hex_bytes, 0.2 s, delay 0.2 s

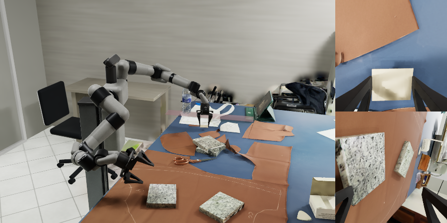R -88 681 1135, 86 50 -1, 50 -86 -1, 90. L 226 758 1833, -4 96 -29, -100 -2 6, 49. Base. Camera 793, 0 34 94, 100 0 0

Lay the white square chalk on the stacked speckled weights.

8008008008008008000008047FD7F38037FF80281B800800800
